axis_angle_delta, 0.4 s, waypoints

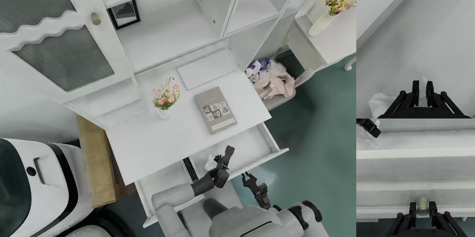R 162 -247 -94, 94 0 -34, 0 -100 0, 19. L 322 -152 -52, 35 -41 -84, -77 -64 0, 11. Camera 354 155 1200, 24 -12 -96, -42 -91 1

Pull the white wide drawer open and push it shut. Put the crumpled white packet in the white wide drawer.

right position: 0.0 0.0 0.0; rotation: -0.09 0.19 -0.98 0.2; gripper: 0.0
left position: -0.2 0.1 -3.3; rotation: 0.68 0.73 -0.03 0.4; gripper: 0.0
